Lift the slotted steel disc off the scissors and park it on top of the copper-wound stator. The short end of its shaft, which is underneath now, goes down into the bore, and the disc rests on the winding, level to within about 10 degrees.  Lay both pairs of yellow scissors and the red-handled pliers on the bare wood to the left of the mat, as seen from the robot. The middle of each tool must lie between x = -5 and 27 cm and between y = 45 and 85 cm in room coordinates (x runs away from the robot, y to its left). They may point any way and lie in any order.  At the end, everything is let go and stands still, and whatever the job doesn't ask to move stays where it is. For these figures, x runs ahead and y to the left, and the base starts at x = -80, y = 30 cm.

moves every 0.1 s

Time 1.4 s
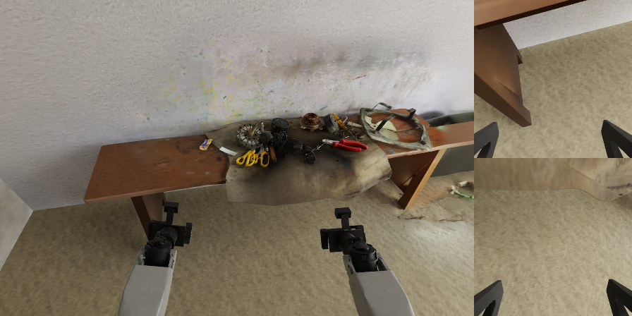C543 R589687361510563577599485500089e582654211 L446682365493561579599515497089e452654213 E500542

R509493506495496500500 L492492498499499499500 B500500498 E501501
R519488511489492501500 L484484494498499499500
R530478518488490500500 L479478494498498499500
R537473522490491498500 L478478493497498499500
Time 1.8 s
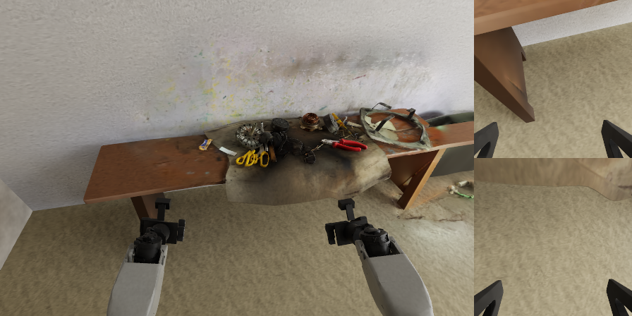C543 R591684364500572569599488513089e592653217 L441677364493563578599513499089e450654213 E500542

R533478519490490499500 L480480493497499499500
R521489511492495498500 L489488496
R524490509489493498500e619434536 L488487497499499500500
R531488510484490499500e629412549 L485484494497499498500
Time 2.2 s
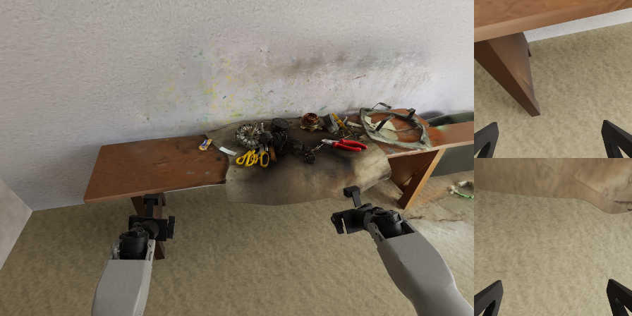C543 R595678369491577563597491524089e615644228 L434671361493566574600510500089e445653214 E500542

R545480515480488498500e633392564 L481479493497499498500
R558471521478487498500e632373576 L478476495498498500500
R562473517480490497500e616380567 L484486496e420477498
R566477512482494496500e601389555 L491494496497500502500e435479498
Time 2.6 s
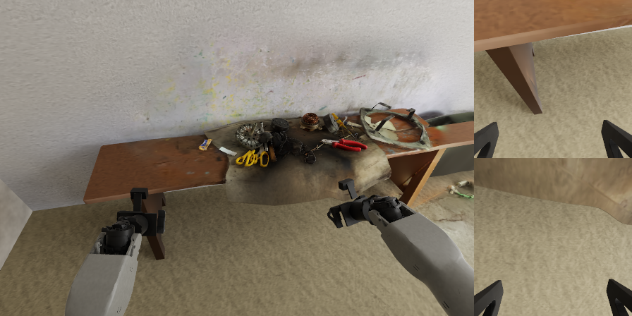C543 R592675373483581556593495535089e631632238 L429664361494568573600507503089e431650214 E500542

R575476511479493496500e591385557 L485490493496500501500e434475500
R574479508481495496500e576397547 L485490495e449479500
R570481506485498496500e563410537 L489492497e464483500
R573474510487494497500e556410535 L485488497499500502500
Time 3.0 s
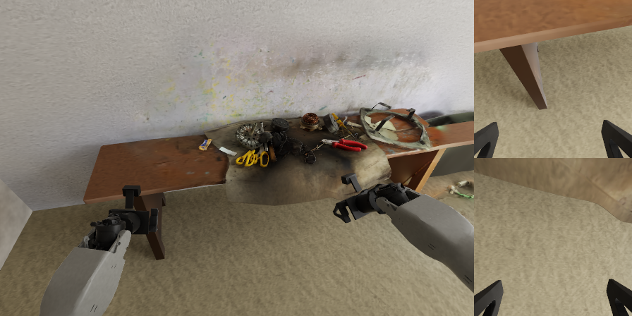C543 R598673375481587545590497543089e645617248 L424661359493570571600507503089e414643214 E500542

R566477509490495497500e546423527 L493493496
R567472514492491498500e539425528 L491489495498499499500
R565468518495485499500e533429527 L482484493498498499500e460475500
R565464522497480500500e526434526 L477478493497499500500
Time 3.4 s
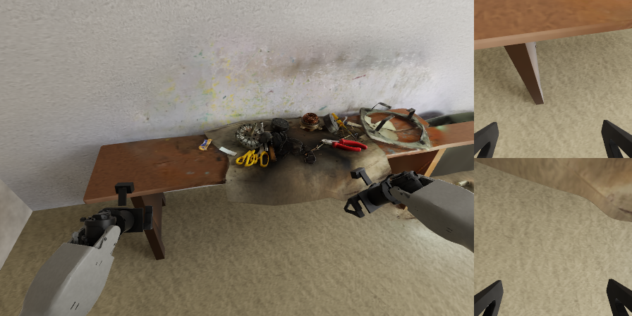C543 R606670377477589538586501551089e652603255 L421656358495572569600503505089e405637215 E500542

R565461525499476500500e520440526 L473477494497499502500
R565459526501473500500e514446527 L477479493497499500500e460469501
R564458526501470500500e508453528 L478480493497499500500e463468500
R562458526502469501500e502460530 L477479493497499501500
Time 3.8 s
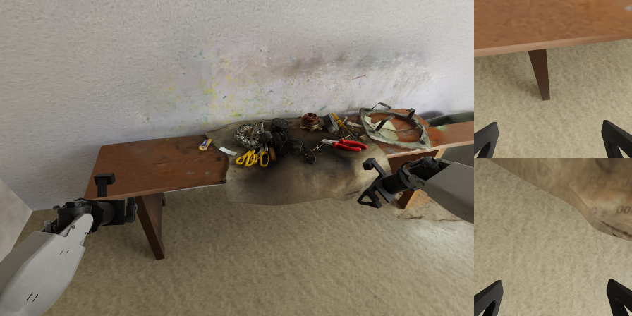C543 R616663383467588534573502568089e655592261 L412646356495575566600501507089e390626216 E500542

R560458525502468500500e495467533 L476480493497498501500
R556459525502469500500e489474536 L479482492496498500500e470468498
R551462524502471500500e483480539 L480484491496499499500e469465497
R541466524503474501500e477485541 L477481492497499500500
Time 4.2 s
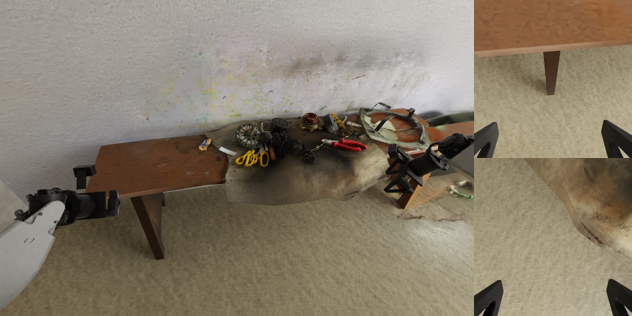C543 R634652389455587522545501589089e653585270 L403638354495578563600499509089e381616216 E500542

R521479518502486500500e483492528 L485489494
R504492511501497499500 L497501496e491489498
R495501502 L505509495e494492498
R498506498 L501506496
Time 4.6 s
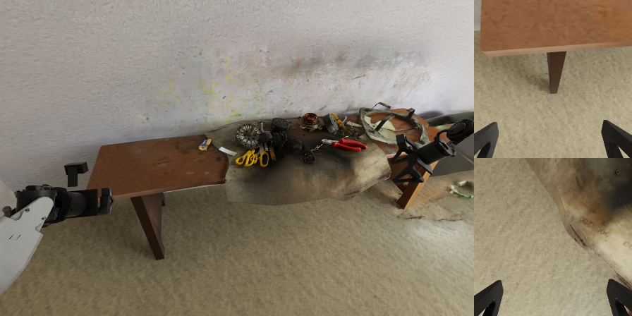C543 R637647393454587520537498593089e649582276 L401636353495578562599498510089e378612215 E500542

R500504499 L499502498
R500502500 L500502498
L500502499
L500502499
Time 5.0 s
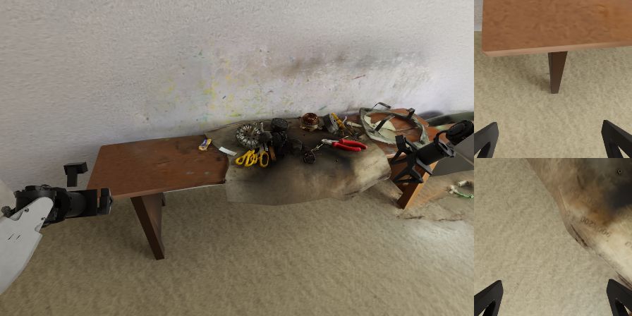C543 R637648393454587520537498593089e649582277 L401636353494578562599499510089e377611215 E500542

hold
B505500501
B510499501
B515499501
B518498501
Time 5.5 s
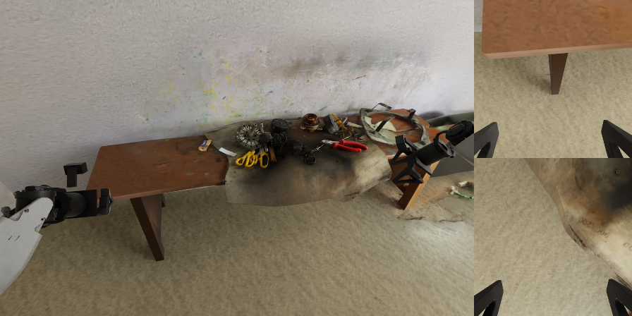C543 R637648393454587520537498593089e649583277 L401636353494578562599499510089e377611215 E500542

B519498501
B519497501
B519497501
B519497501
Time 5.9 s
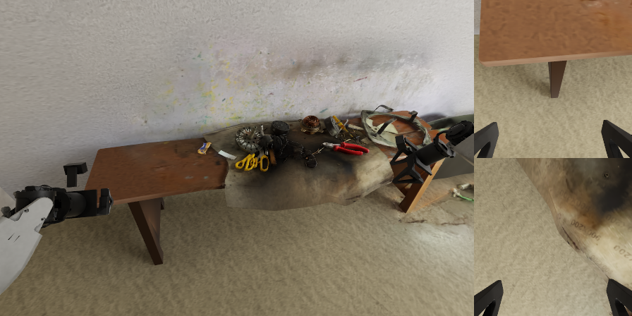C542 R634647395454587520537498593089e646582279 L397636354494578562599499510089e374611217 E500542

B520497501
B520497502
B520497502
B520497502
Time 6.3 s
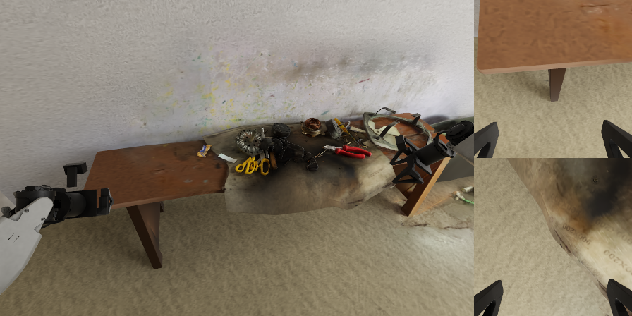C542 R634643397454587520537498593089e646578280 L398632356494578562599499510089e375607219 E500542

B519497501
B519497501
B519497501
B520497501
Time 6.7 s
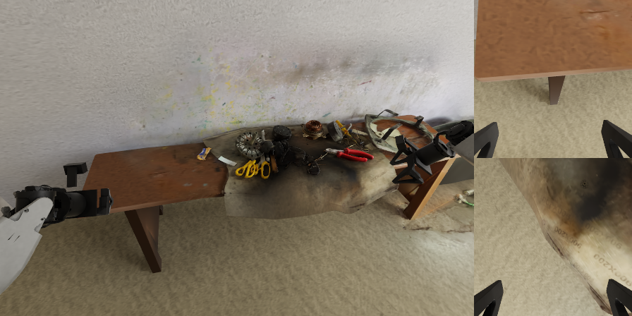C543 R634653392454587519536498593089e647588275 L398641349494578562599499511089e375616211 E500542

B520497502
B520497502
B520497502
B519497501
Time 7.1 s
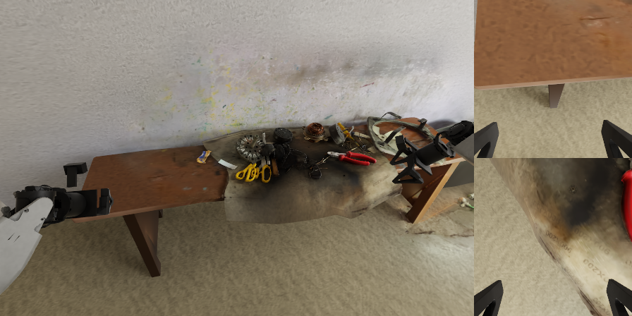C543 R635645390454587520537498593089e647580273 L399633350494578562600499510089e375608212 E500542

B519497501
B519497501
B519497501
B520496502
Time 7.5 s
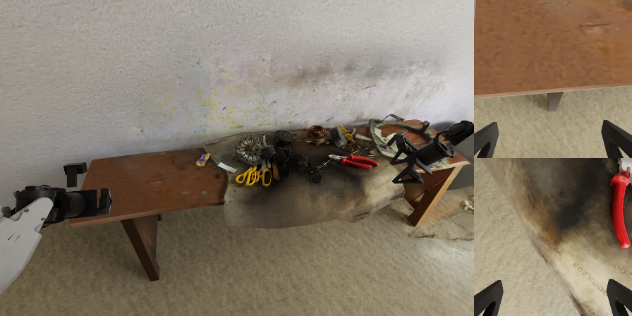C542 R639644389454587520538498592089e649579272 L402633352495578562600499509089e377608214 E500542

B520496502
B520497502
B520497501
B519497501
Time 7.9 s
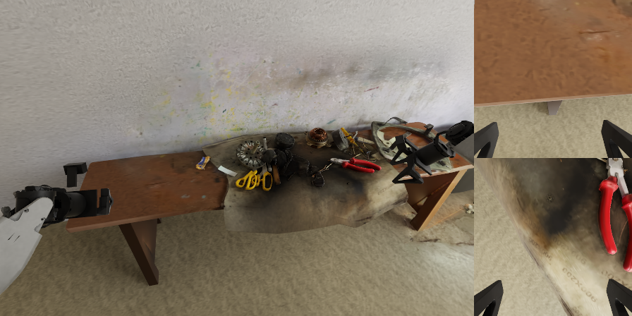C543 R637651396454587520537498593089e649586280 L401639356494578562599499510089e377614218 E500542

B519497501
B519497501
B520497502
B520497502
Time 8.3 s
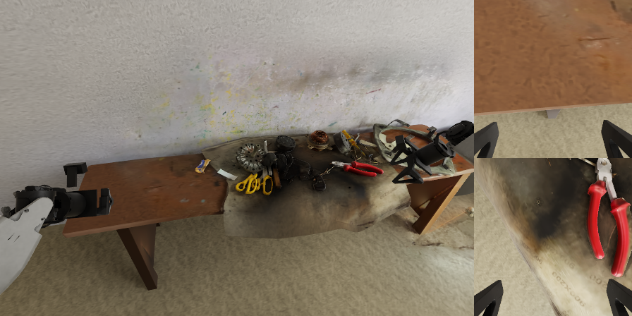C542 R635645394454587519537498593089e648580278 L399633353494578562599499511089e377608215 E500542

B520497502
B520497501
B519497501
B519497501
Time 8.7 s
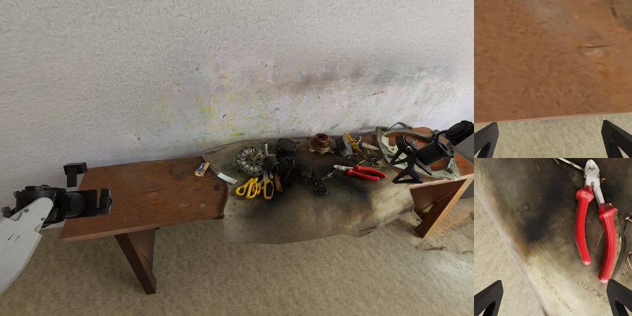C543 R636649393454587520537498593089e649583277 L400637352494578562599499510089e377612214 E500542

B519497501
B519497502
B520497502
B520497502
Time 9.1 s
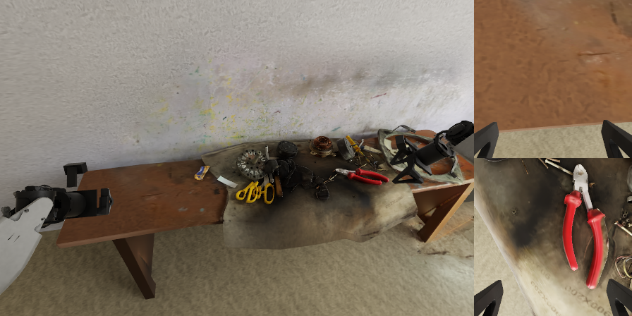C542 R635648394454587520537498593089e647582278 L399636354494578562600499510089e375611217 E500542

B520497501
B520497501
B519497501
B519497502
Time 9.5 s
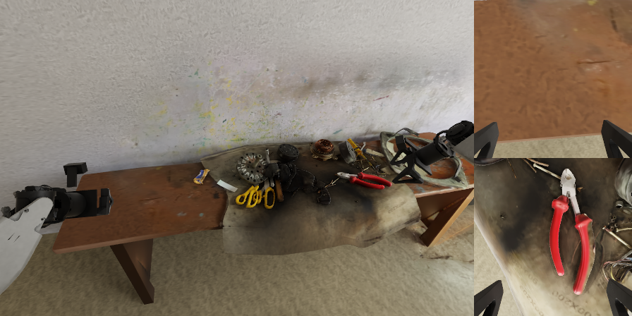C542 R629647395454587520538498593089e640582278 L392636356495578562600499509089e368610218 E500542

B519496502
B520496501
B520496501
B520497501
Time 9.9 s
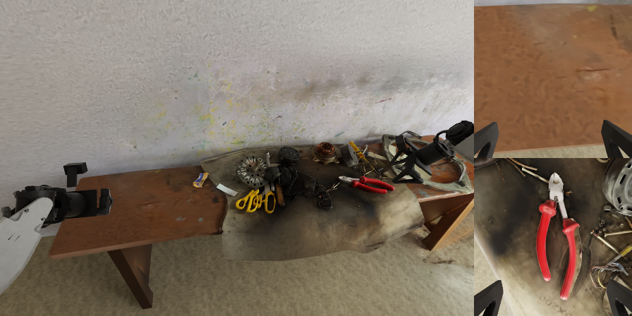C543 R639651396454587520537498593089e652586279 L403639355494578562599499510089e380614217 E500542

B520497502
B519497502
B514498501
B509498500
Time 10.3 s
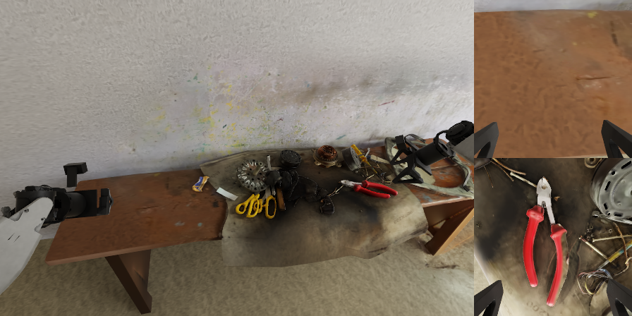C543 R636651389454587520538498592089e646586273 L399639351495578562600499509089e374614214 E500542

B505499500
hold
hold
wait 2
R492511500
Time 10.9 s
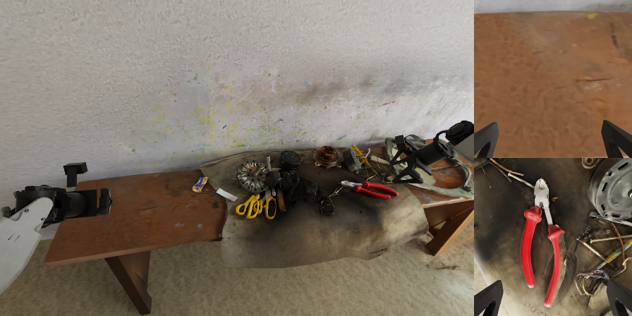C542 R632650394454587520538498593089e643585277 L395638354494578562600499510089e371613217 E500542

R485522499
R480530498500501501500
R477533497
R479532498
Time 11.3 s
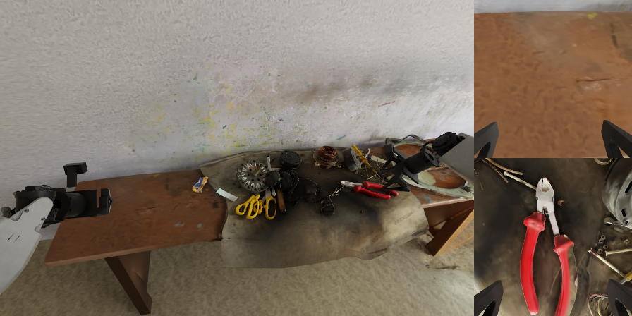C542 R625660393454586521539498592089e641589277 L395638354494578562600499510089e371613217 E500542

R483529499
R488519500
R496517500
R499517500
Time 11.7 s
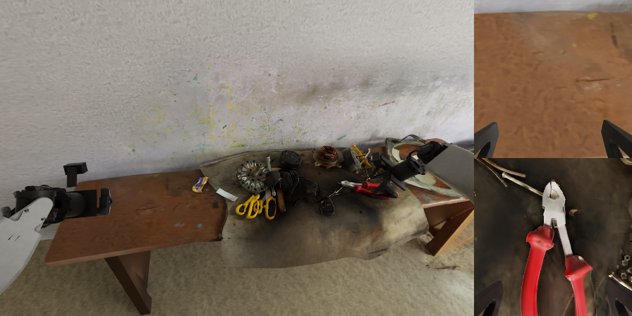C542 R620668394453586520538499593089e638593279 L395638354494578562600499510089e371613217 E500542

R501517500
R499515499
R500510499
R498508500
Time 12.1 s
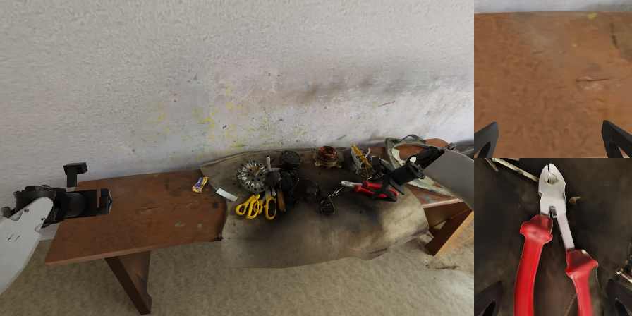C542 R621672393454586520538499592089e636594279 L395638354494578562600499510089e371613217 E500542

R499507501
R500508501
R500509500
R500510500
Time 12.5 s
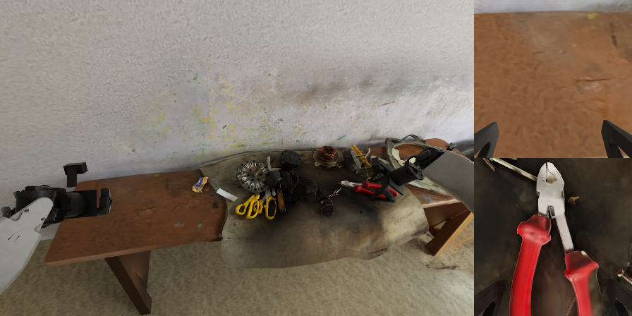C542 R621673394452586520538500592089e635595280 L395638354494578562600499510089e371613217 E500542

R499512500
R499511500500501499460
R500511500500501498460
R503511500502501497460e497507499
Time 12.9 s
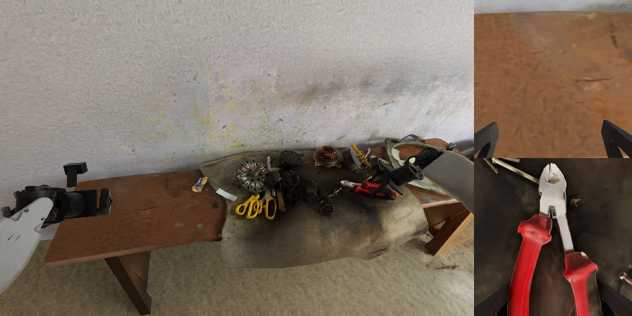C542 R621673394452585520538500592069e634595280 L395638354494578562600499510089e371613217 E500542

R501509499501501498460
R501511496500501499460
R500510496499500499460
R500510496
R499510496
R499510496
R499509496
R499509496
R499510496
R499510496
R500509496
R499495493
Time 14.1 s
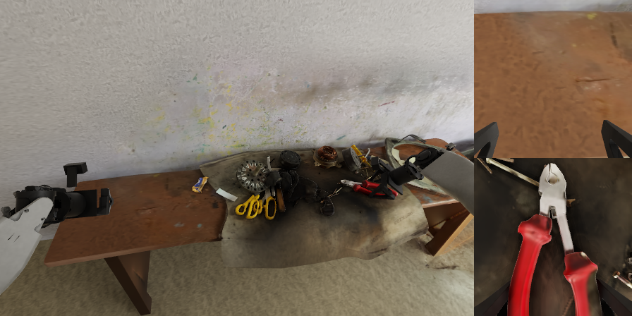C542 R621673394453585521539499592069e635596279 L395638354494578562600499510089e371613217 E500542

R498481490
R497469489
R502460493
R502452499
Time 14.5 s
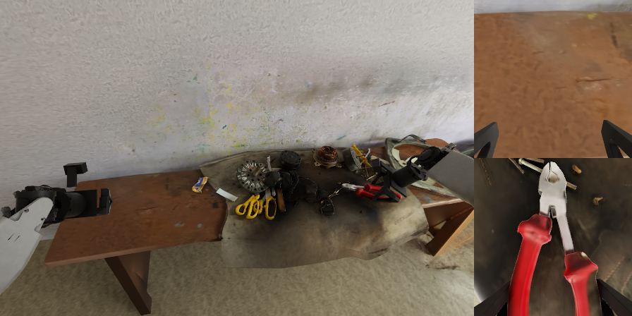C542 R620668387455588517539502592069e642593274 L395638354494578562600499510089e371613217 E500542

R499449501503500501490
R489453499503499501490
R482459496
R473471495
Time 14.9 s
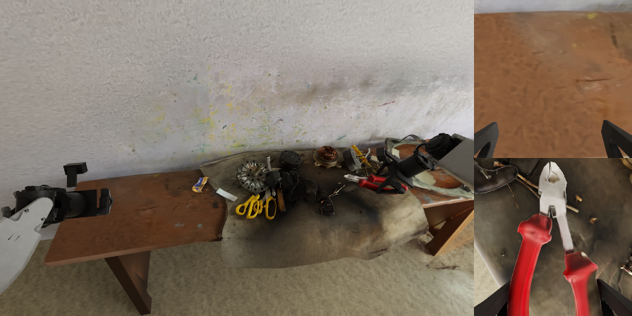C542 R616656385455588518539501592069e647588270 L395638354494578562600499510089e371613217 E500542

R468480496502498502490
R465487496502498502490
R462490495e498507497
R461491494501498501490e497509498
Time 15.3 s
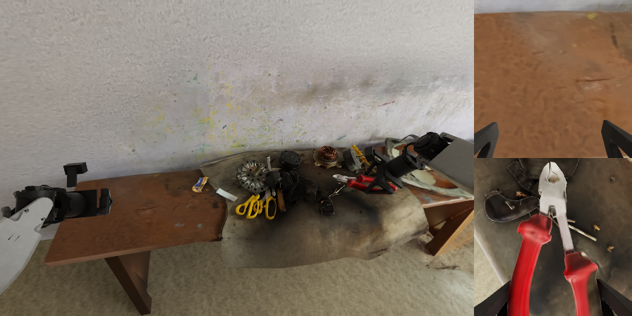C542 R604652382455588518538501593069e648588268 L395638354494578562600499510089e371613217 E500542

R461494494501497501490
R461495494501497501490
R462492496
R462490496
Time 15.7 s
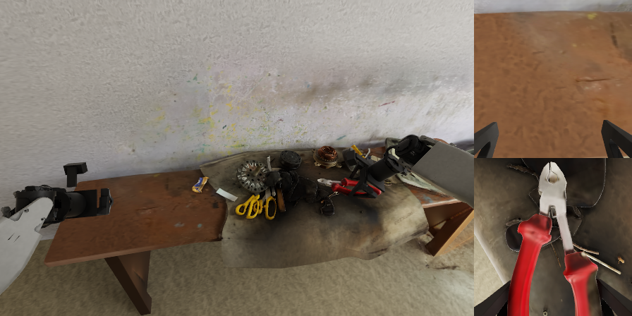C542 R588653379455588517536501593069e647592268 L395638354494578562600499510089e371613217 E500542

R461490496502498502490
R460491495501497502490
R461491496501498502490
R460491496502498502490
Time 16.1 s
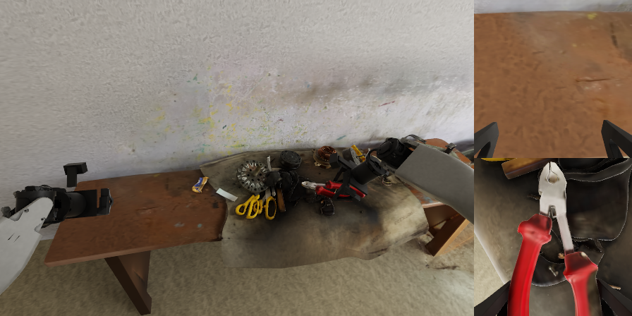C542 R574653376455588516534500594069e644594270 L395638354494578562600499510089e371613217 E500542

R460491495501497502490
R461491494501497502490
R461490496
R460491496
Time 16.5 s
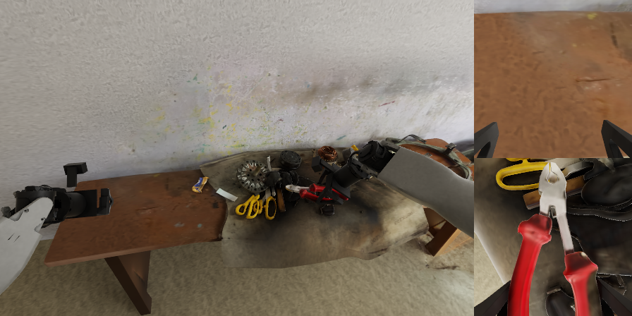C542 R560653373454588515532500595069e641597272 L395638354494578562600499510089e371613217 E500542

R460491495501498501490
R459491495501497502490
R460490496502497502490
R461490497502498501490
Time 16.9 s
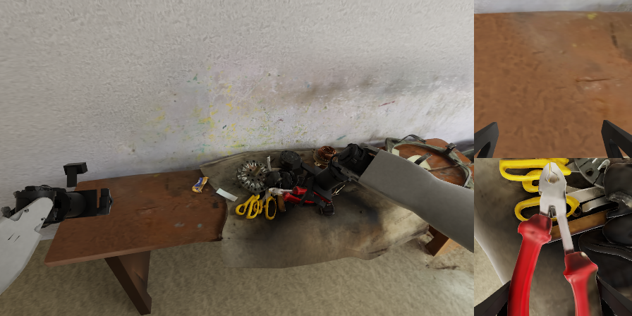C542 R546653370454588514530500595069e635600276 L395638354494578562600499510089e371613217 E500542

R460491495
R459492495501498502490
R459491496501497502490
R460492496501497502490
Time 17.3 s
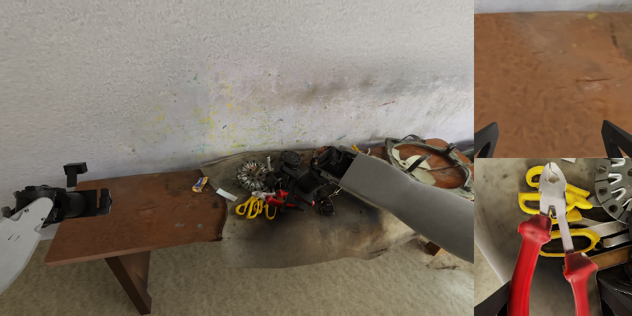C542 R532654367454588513528501596069e629604279 L395638354494578562600499510089e371613217 E500542

R460491497502498502490
R459489498502498502490
R459490497501497501490
R459491497501497501490
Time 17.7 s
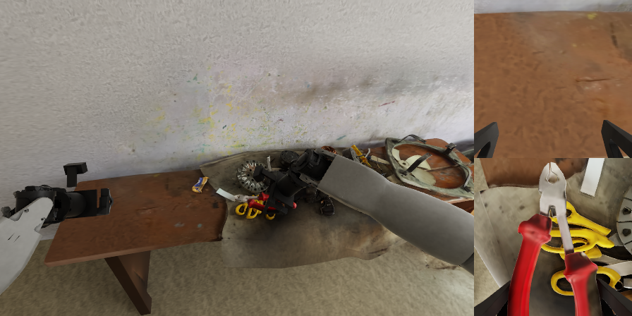C542 R517654364453588512526501597069e621607284 L395638354494578562600499510089e371613217 E500542

R459490499502498502490
R460490500502498502490
R461491499e478497516
R461492499e478496517
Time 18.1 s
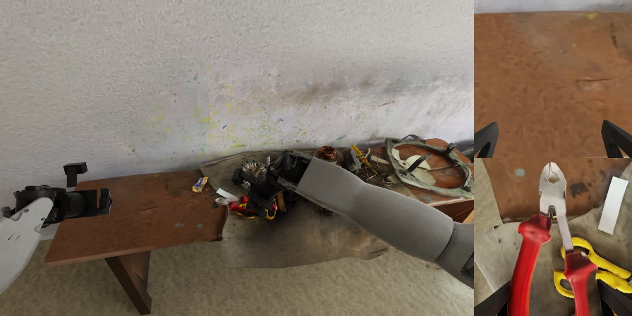C542 R502655362453588511524501597069e612610288 L395638354494578562600499510089e371613217 E500542

R461488502501498501490
R460486504502498502490
R459489502502498502490
R460491499501497502490
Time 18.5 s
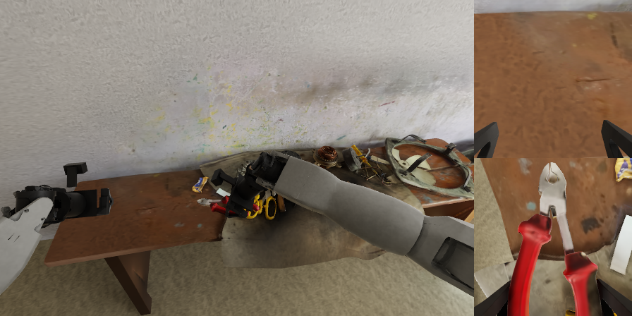C542 R488655361453587510522501598069e602610293 L395638354494578562600499510089e371613217 E500542

R460493499e476490517
R460490501e476486519
R461485504502498501490
R460484506503498502490
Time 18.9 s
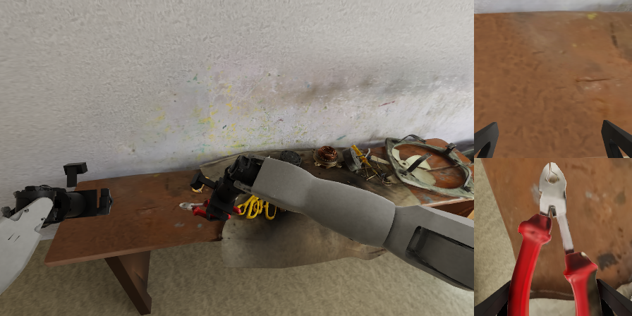C542 R474656360453588509520501598069e592608298 L395638354494578562600499510089e371613217 E500542

R459487502502498502490
R459494499501498502490
R460496499501497502490
R466504501501498502490
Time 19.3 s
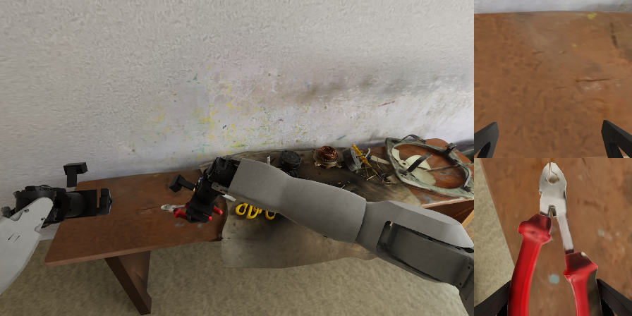C542 R460657359452587508518501598069e581608301 L395638354494578562600499510089e371613217 E500542

R472512502
R484508502e489493506
R493511501e497492506
R498506505
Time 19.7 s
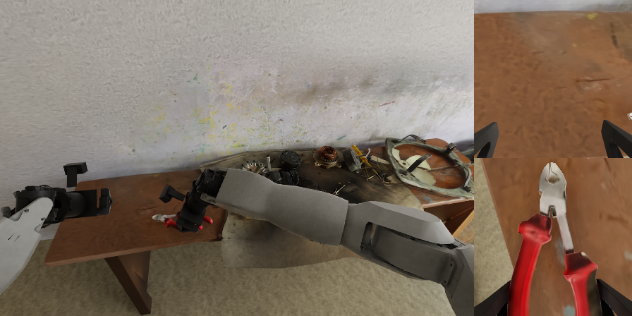C542 R454665356452587507516501599069e575608302 L395638354494578562600499510089e371613217 E500542

R498505511502500502490
R499505507
R498505503
R495502501e500493504
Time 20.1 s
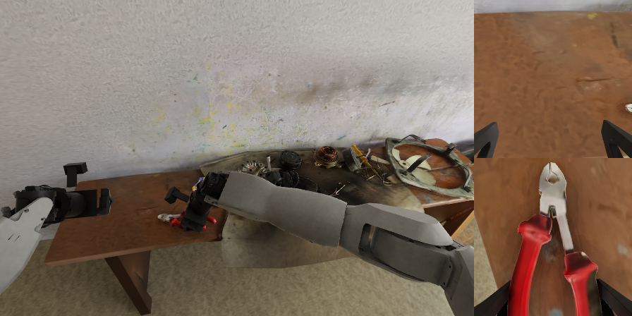C542 R455671359453588508517500599069e575609302 L395638354494578562600499510089e371613217 E500542

R495501502e500491506
R497496507
R497493509502501502490
R497495507
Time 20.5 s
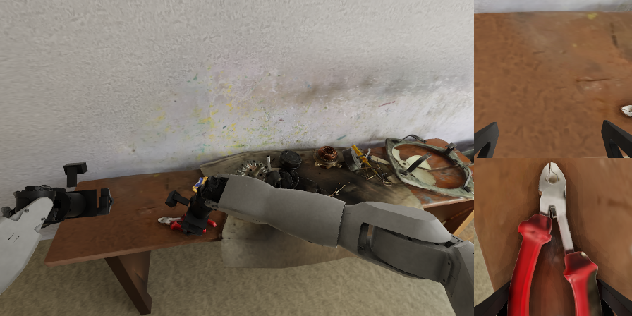C542 R455674359453588508517500599069e575607303 L395638354494578562600499510089e371613217 E500542

R496497504e499492505
R496498503e500490506
R498494505
R498495504
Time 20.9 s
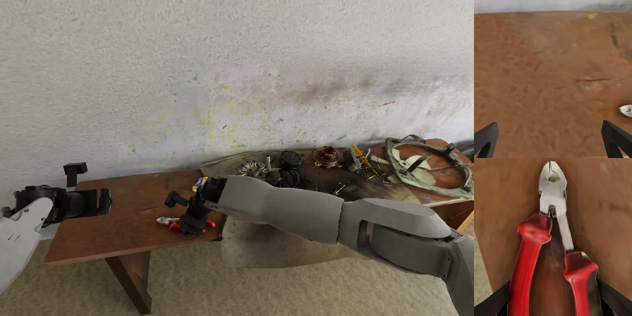C542 R454674359452587508517500599069e575606304 L395638354494578562600499510089e371613217 E500542

R499495503
R499495503
R499495503
R499496503
R499496503
R499496503
R499496502
R499497501
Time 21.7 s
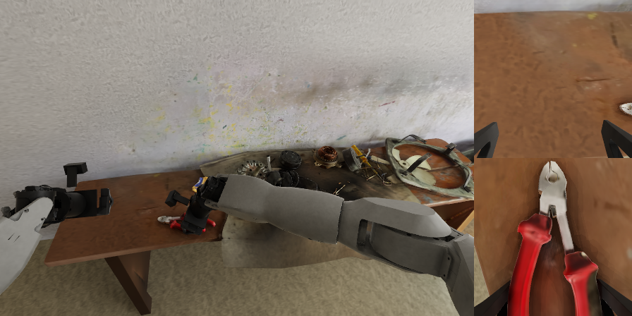C542 R455674360452587509517499598069e575605304 L395638354494578562600499510089e371613217 E500542

R499498500
R499498500
R499498500
hold
hold
